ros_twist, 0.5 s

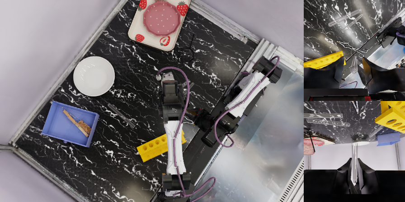R 145 -26 179, 59 8 -80, -4 100 7, 14. L 204 -33 222, 8 -46 -88, -59 -73 33, 49. Camera 162 221 1494, 11 -15 -98, -82 -58 0

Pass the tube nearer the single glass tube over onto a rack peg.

right_twist: {linear: {x: 0.000, y: 0.000, z: 0.000}, angular: {x: 0.00, y: 0.00, z: 0.00}}
right_gripper: {position: 0.000}
left_twist: {linear: {x: 0.000, y: 0.001, z: 0.000}, angular: {x: 0.00, y: 0.00, z: 0.00}}
left_gripper: {position: 0.050}
